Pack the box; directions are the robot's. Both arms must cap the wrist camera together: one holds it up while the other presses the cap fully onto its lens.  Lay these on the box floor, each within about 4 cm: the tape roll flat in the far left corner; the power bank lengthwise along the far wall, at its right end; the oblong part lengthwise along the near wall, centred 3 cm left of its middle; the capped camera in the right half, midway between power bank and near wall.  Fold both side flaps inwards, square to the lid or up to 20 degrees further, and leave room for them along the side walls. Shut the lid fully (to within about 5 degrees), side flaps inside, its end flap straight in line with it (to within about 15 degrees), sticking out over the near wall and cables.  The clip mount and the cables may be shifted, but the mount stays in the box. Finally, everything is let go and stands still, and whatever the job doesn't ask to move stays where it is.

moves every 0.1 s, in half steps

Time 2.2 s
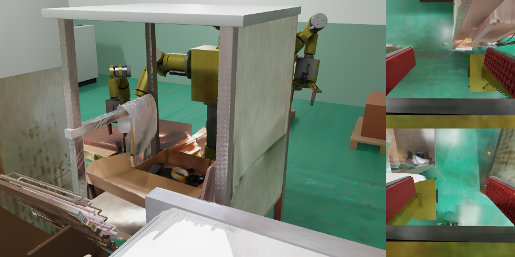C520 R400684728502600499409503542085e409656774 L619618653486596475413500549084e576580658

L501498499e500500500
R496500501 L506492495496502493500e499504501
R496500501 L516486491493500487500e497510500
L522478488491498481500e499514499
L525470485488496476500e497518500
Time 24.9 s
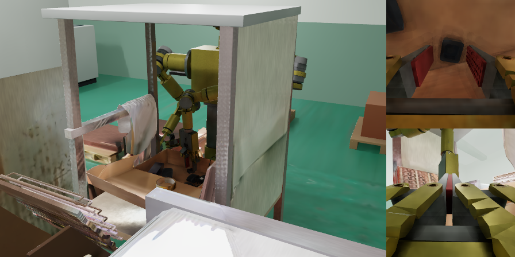C520 R481683712525454415406509468000e486672834 L498707679507599511432497574045e564594667

L501522504
L500514503
L500508500
hold
hold
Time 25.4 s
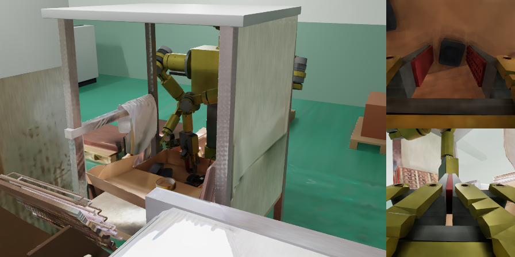C520 R481683712525454415406509468000e486672834 L499710679507599511432496574045e564597667

L499500501500500500460
L499500501500500500460
L500500500500500500468
L500500500500500500473
L500500500500500500473
L500500500500500500473
L500492500
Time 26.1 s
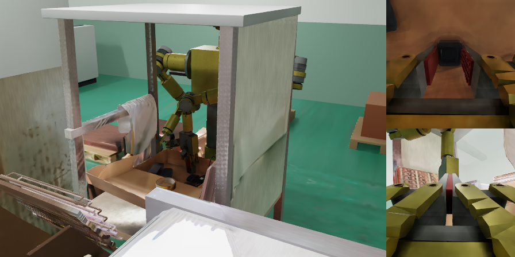C520 R481683712525454415406509468000e486672834 L498710679507599511432496573029e564596667

L500486500
L499458499
L500432500
L499442499e501444504
L497460497e498452510
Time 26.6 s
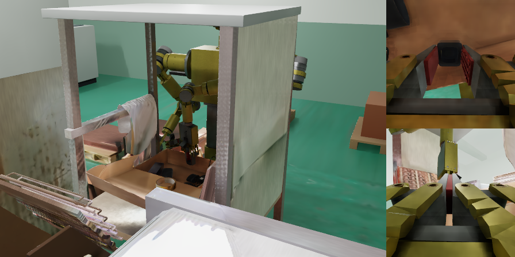C520 R481683712525454415406509468000e486672834 L498698680506599512432496573029e565588667

L500480497
L500494497
hold
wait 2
L500486500
L500472500
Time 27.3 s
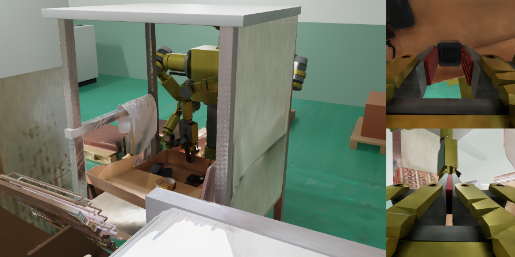C520 R481683712525454415406509468000e486672834 L498694679506599511432496573029e565583667

Re472508523 L500444503503506500490
Re462510530 L501418507507512502490e510444505
R516484502497498500540 L501406510513516505490e514440503
R521464496492500500540 L503400509515522505490
R542434486487500498540e492500515 L501404513515522505490
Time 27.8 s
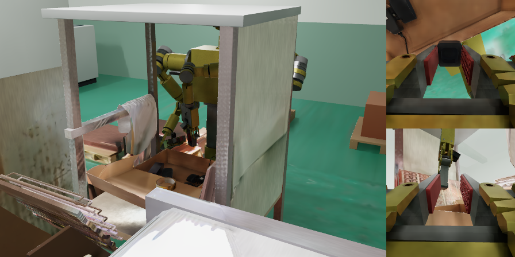C520 R485677711525450417406508467034e484673836 L500672682507598520445487583029e568573667

R559410475484500498525e497500517 L502408514517520503490e504462513
R563422450490492498511 L501434510511514503490e499464520
R556442423499486499500 L500460503504508502490
R537464419501484499500e436534461 L501480501
R520486421503484497500e408540449 L497496500
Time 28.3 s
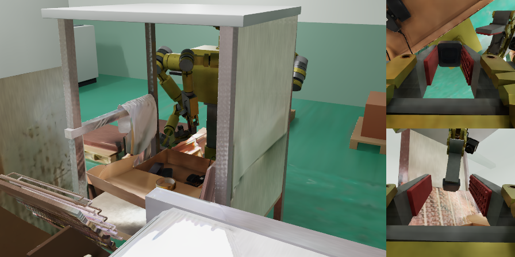C520 R496661693532446422409507458050e480676830 L500658684508596527454479586029e568567670

R524498444501490499500 Le498480516
R528496460 Le498476516
R519500474e461512485 L502500496
R513502488e448514497
R513508499
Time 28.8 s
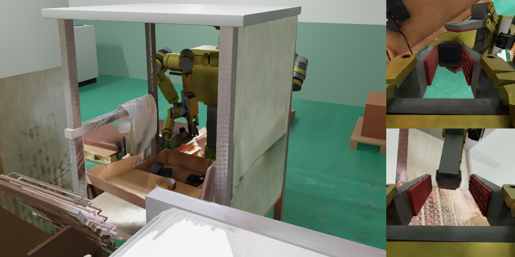C520 R500659685533445423410507456050e471680822 L500658684508596527454479587029e568566672

R510508502
R508508503
R507508504
R508508503
R508510503
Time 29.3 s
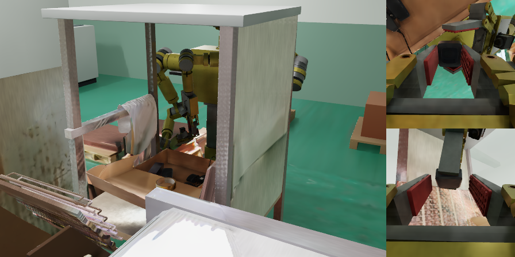C520 R500660684533445423410507456050e470680822 L500658685508596527454479586029e568565672

R504506502
R503502500
R501502501
hold
hold
hold
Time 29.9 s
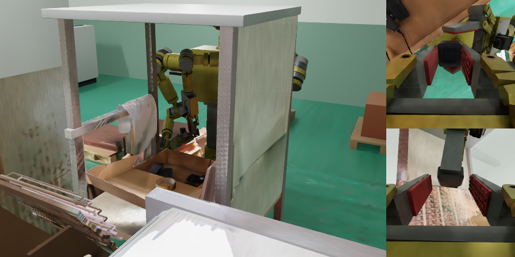C520 R501660685533446423411507456050e469680822 L500658684508596527454479586029e568565672

R500504500500500500489
R501506501500500500489
R500502500500500500492e480504499
Re480504499
R503502500501498501462
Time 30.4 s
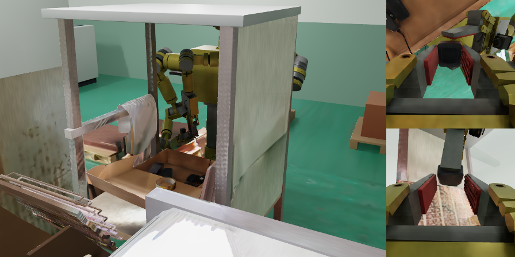C520 R500661685533446423411508456034e467681822 L500658684508596527454479586029e568565672

R501500501500498500462
R501500501500500500469
R500500500500500500469
R500500500500500500469
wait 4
L500500500500500500519
L500500500500500500519
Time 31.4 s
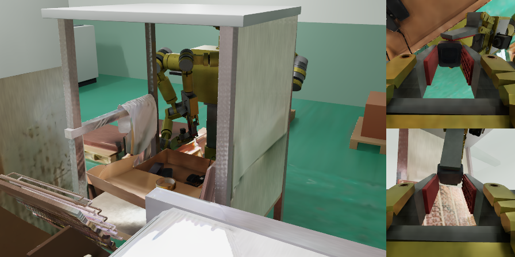C520 R501661685533446423411508456032e467681822 L500658685508596527454479586034e568565672

L500500500500500500517
L500500500500500500507
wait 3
L500492497
L500486494
L489486491497490503516
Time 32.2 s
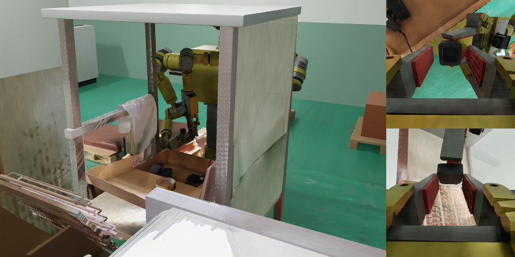C520 R501661685533446423411508456032e467681822 L500657684508596527454479586044e568565672

Re470504498 L479488487494480505516
R494502511e463506507 L464538487491466508511
R492506524 L451588491485452511500
R486508543507492488490 L452602493484450509500e494494511
R481504562512486475490 L451602491485450511500
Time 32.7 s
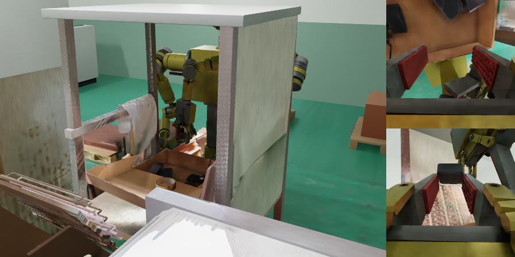C520 R498662692533447422413515452032e461681829 L486673680488598515424481562058e569563672

R486504567515482467490 L452602493485450511500
R491502566520478460490 L453602497487452509500
R494500566521478458490 L465576503493468507500
R494502566521478458490 L479550506496482504500
R494502563521478458490 L490524504497490503500
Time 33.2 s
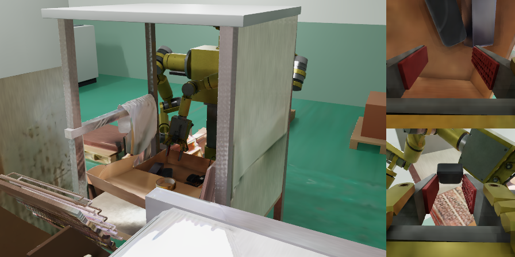C520 R496662710530448420439555442032e455677847 L476693678478598500408480534058e565577669

R494502561521478461490e494474563 L498506504
R496502542514484474490e510478548
R495502527508492485490
R497502511505496490490
Re501498504
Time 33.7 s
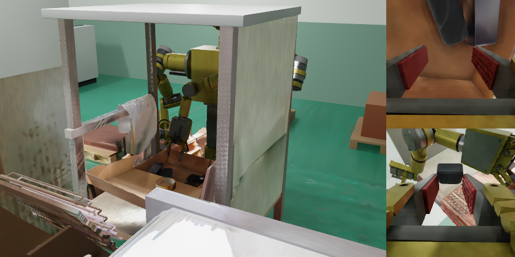C520 R495662718529451418457570442032e455673857 L477693679479598500408480534058e565578669

hold
hold
hold
hold
hold
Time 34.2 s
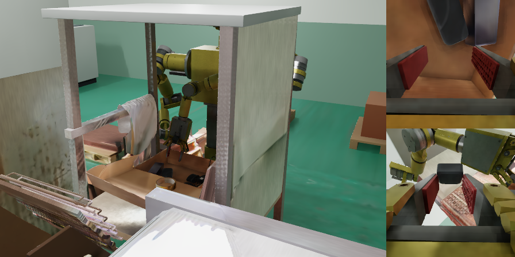C520 R495662718529450418458570443032e455673857 L477693679479598500408480534058e565578669

hold
hold
L500510503500500497488
L498520504500500497488
L497542508501502499491
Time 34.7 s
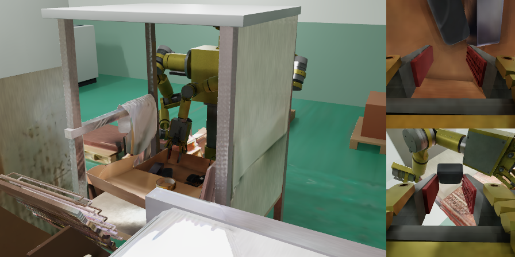C520 R495662718529450418458570443032e455673857 L476697679480598500408481535045e565583668

L495556510
L495554513501502499500
L497548511
L499532499501502501500
L503518486
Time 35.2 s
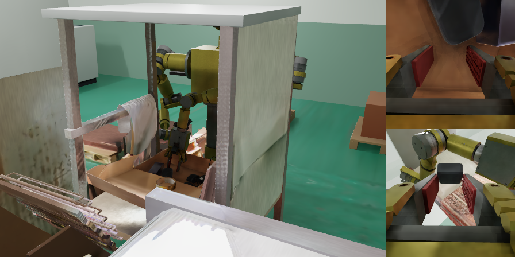C520 R495662718529450418458570443032e455673857 L476708680480598501409481537044e564597667

L511508476500506500500
L518504475500512497500e510482490
L519500474501512499500e510476490
L518498472499510501500
L517500471499510501500
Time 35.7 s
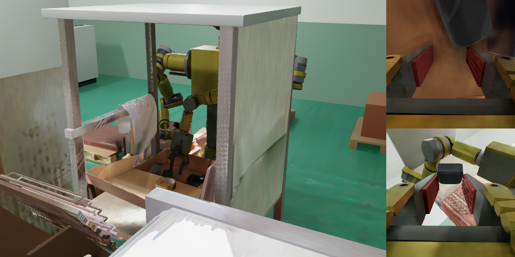C520 R495662718529450418458570443032e455673857 L479708673480598503413481546044e567594663

L515500472500510500500
L515500472501510499500
L514502471500510500500e507490493
L512494481500508500500e507480496
L512486486499506499500
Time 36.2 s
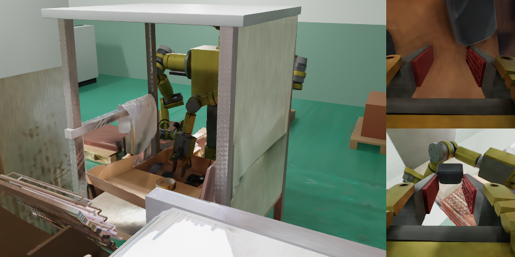C520 R495662718529450418458570443032e455673857 L483708666480598504418481554044e570592661

L496458481496496501539
L484432474494486503539
L463434449487474507528
L447444426483462508510e473460533
L461460444487472507500e475476532
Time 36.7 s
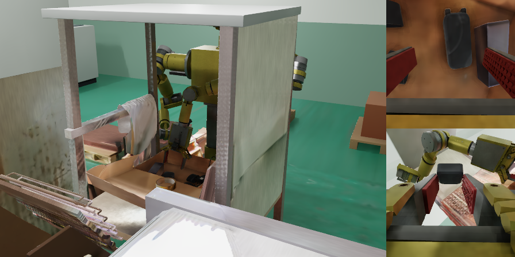C520 R495662718529450418458570443032e455673857 L476693655477597491409482536082e568583664

L474474464490484504500
L489488483496492501500
L497498497
hold
hold
hold
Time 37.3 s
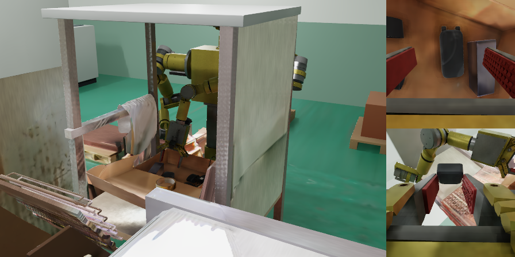C520 R495662718529450418458570443032e455673857 L473690652476596487407481532082e566582666

L499508501500498500482
L496514501500498500482
L494530503500494500487
L491544505500490500500
L490548507500494500500
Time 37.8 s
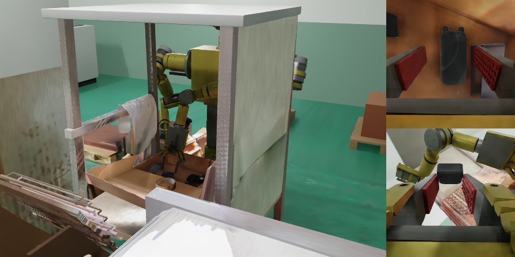C520 R495662718529450418458570443032e455673857 L472698651477596484406482527062e565589667

L491548508
L494546505
L494544505
L494532505
L497520506
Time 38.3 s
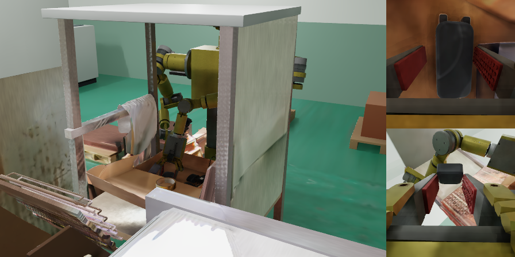C520 R495662718529450418458570443032e455673857 L470708652477596485405481526062e564604667

L498510504
hold
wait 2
L499500499501498501500
L499504499
L499504501
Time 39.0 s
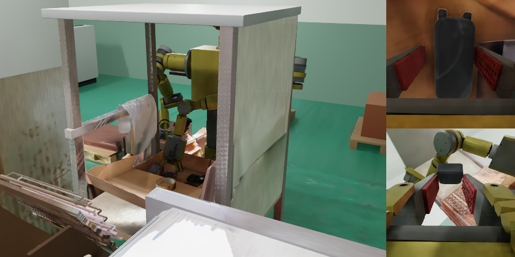C520 R495662718529450418458570443032e455673857 L470709652477596485405481526062e564606667

L499504501
L500504500
L500506500
hold
L500502500
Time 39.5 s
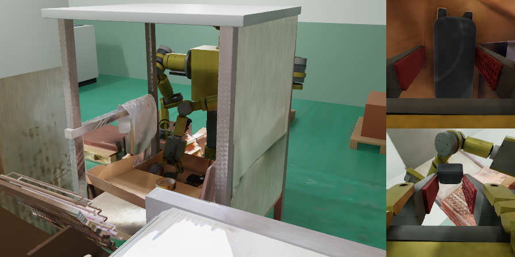C520 R495662718529450418458570443032e455673857 L470710652477596485405481525062e564607668

L499504501
L500500500
L500500500
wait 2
L500498500
L501494499
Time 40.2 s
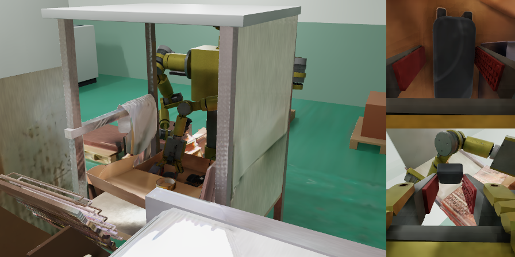C520 R495662718529450418458570443032e455673857 L470710652477596485405481525063e564607668

L501496499500500500460
L500498500500500500460
L499500501500500500460
L500500500500500500460
L501498499500500500460
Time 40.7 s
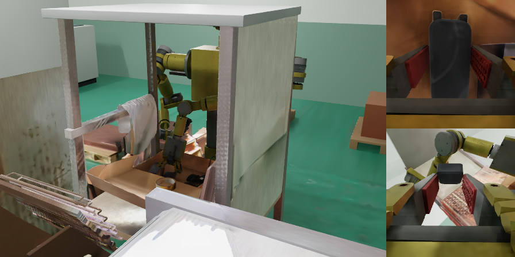C520 R495662718529450418458570443032e455673857 L470710652477596485405481526051e564606667

L500500500500500500460
L499486499
L500472500
L499450499e499440496
L499432499e499422499
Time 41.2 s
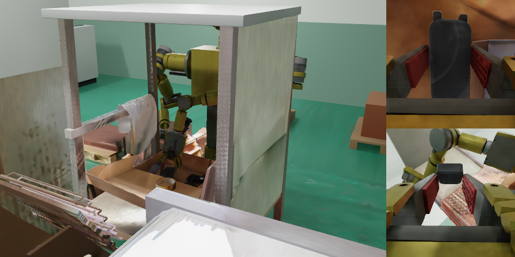C520 R495662718529450418458570443032e455673857 L470701653477596486405481525051e564600667

L499456493
L500488497
hold
hold
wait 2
L503500506500510500490
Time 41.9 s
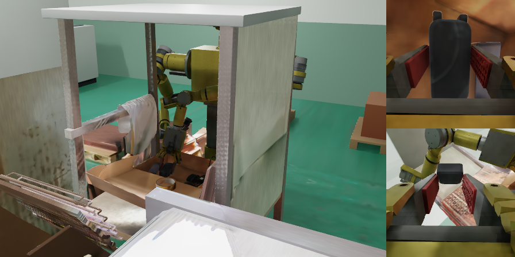C520 R495662718529450418458570443032e455673857 L470698653476596486406481527051e565595666

L507500510501522501490
L513496520504540502490
L519494529506554503490e531468471
L522494529506556503490e529466475
L525492526504558502490
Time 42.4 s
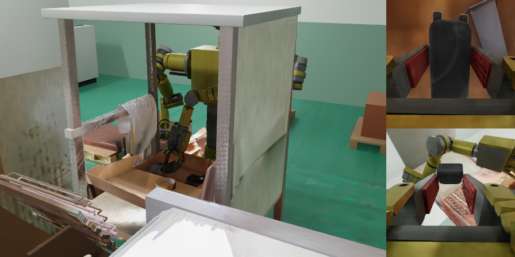C520 R495662718529450418458570443032e455673857 L474697659471596501428478566051e572590660

L525494526507558502490
L526496528507556502490
L530498526506556503490e509492495
L532498525507558502490e503488500
L539500515504558502490
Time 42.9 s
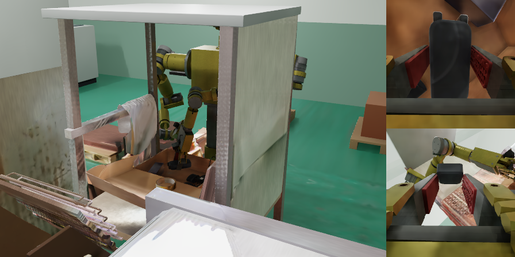C520 R495662718529450418458570443032e455673857 L483696667477595522478473594051e575592656

L540502517506558503490
L547506521507558502490
L547506519507556502490e487502509
L549506517506556500490e480494516
L549506512504558502490
